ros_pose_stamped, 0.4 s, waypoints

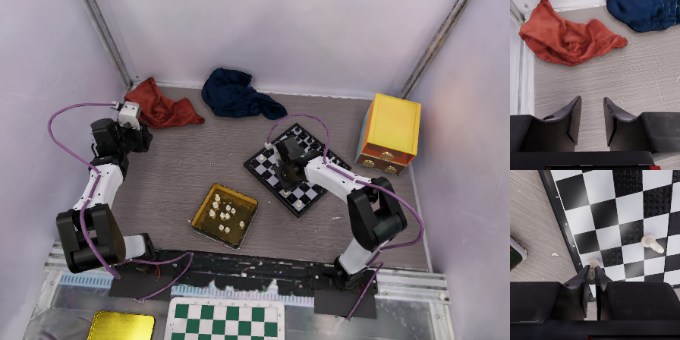R 279 -114 51, 30 21 -93, 56 -83 0, 9. L 372 362 166, 90 -13 -41, -15 -99 0, 32. Camera -195 -34 991, 49 3 -87, 8 -100 1
right_pose: {position: {x: 0.2790, y: -0.1145, z: 0.0508}, orientation: {x: -0.939, y: -0.290, z: -0.178, w: 0.057}}
right_gripper: {position: 0.0090}
left_pose: {position: {x: 0.3720, y: 0.3619, z: 0.1656}, orientation: {x: 0.837, y: -0.063, z: 0.542, w: 0.038}}
left_gripper: {position: 0.0320}

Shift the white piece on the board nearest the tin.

right_pose: {position: {x: 0.2797, y: -0.1137, z: 0.0517}, orientation: {x: -0.939, y: -0.290, z: -0.179, w: 0.057}}
right_gripper: {position: 0.0281}
left_pose: {position: {x: 0.3721, y: 0.3619, z: 0.1658}, orientation: {x: 0.837, y: -0.063, z: 0.543, w: 0.038}}
left_gripper: {position: 0.0318}
